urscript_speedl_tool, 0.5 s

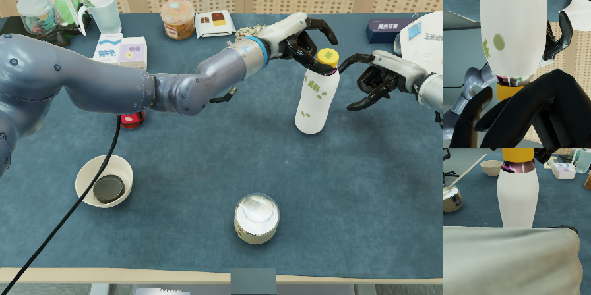R 237 591 499, -91 41 -6, -7 0 100, 87, tips -17 75 137, -23 148 142, -35 75 101, -46 77 80, -64 76 77. L 181 494 498, 94 23 -25, 26 0 97, 62, tips 4 84 133, 17 137 147, 28 73 100, 37 82 77, 52 86 66. Camera 706, -3 85 53, 100 4 0

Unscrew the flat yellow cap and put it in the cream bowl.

speedl(in_tool([0.002, 0.001, 0.007, 0.02, 0.00, -0.01]), a=5) # right
rq_move(17) # right
set_thumb([0.000, 0.000, 0.000]) # right
set_index([0.000, 0.000, 0.000]) # right
set_middle([0.000, 0.000, 0.000]) # right
set_ring([0.000, 0.000, 0.000]) # right
set_little([0.000, 0.000, 0.000]) # right
speedl(in_tool([0.001, 0.000, 0.001, 0.01, 0.07, 0.01]), a=5) # left
rq_move(71) # left
set_thumb([0.000, -0.002, 0.002]) # left
set_index([0.000, 0.000, 0.000]) # left
set_middle([0.000, 0.000, 0.000]) # left
set_ring([0.000, 0.000, 0.000]) # left
set_little([0.000, 0.000, 0.000]) # left
